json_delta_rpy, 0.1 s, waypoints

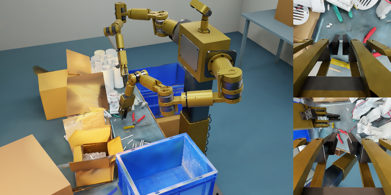R 376 -208 200, 6 57 -82, 1 -82 -57, 23. L 443 -67 49, 8 -33 -94, -97 -23 -1, 7. Camera 862 1537 1330, -28 -78 -56, -94 34 0

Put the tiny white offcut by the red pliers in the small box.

{"right": {"position": {"x": 0.3, "y": -0.1, "z": 0.3}, "rotation": {"roll": 0.0, "pitch": 0.1, "yaw": -0.1}, "grip": 0.26}, "left": {"position": {"x": 0.1, "y": -0.8, "z": 7.2}, "rotation": {"roll": 0.0, "pitch": -0.1, "yaw": 0.8}, "grip": 0.00}}
